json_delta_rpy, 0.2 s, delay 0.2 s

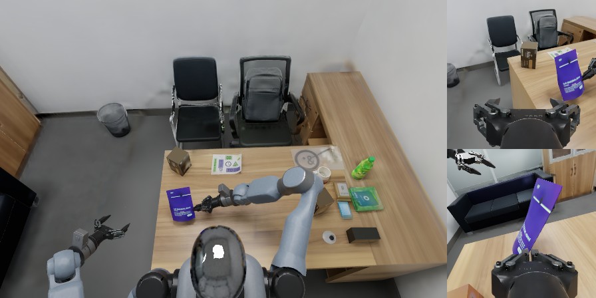R 389 145 107, -6 86 -51, 97 -7 -23, 5. L 296 459 242, 74 -29 -60, -37 -93 -1, 103. Camera -89 -14 1349, 57 0 -82, -1 -100 -1

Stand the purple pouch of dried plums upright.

{"right": {"position": {"x": 5.8, "y": 1.8, "z": -8.8}, "rotation": {"roll": 1.8, "pitch": -6.8, "yaw": 0.3}, "grip": 0.00}}
